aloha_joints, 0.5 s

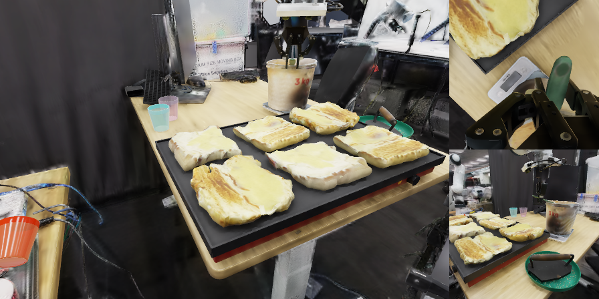R joints 1 51 -32 -60 27 103 24, 724 -229 211, -2 3 -100, 82 58 0, 30. Camera 205 528 382, 66 -57 -48, -66 -75 -2
[0.009, 0.891, -0.567, -1.051, 0.474, 1.802, 0.425, 0.34]

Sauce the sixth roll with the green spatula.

[0.062, 0.805, -0.599, -1.117, 0.441, 1.808, 0.436, 0.70]
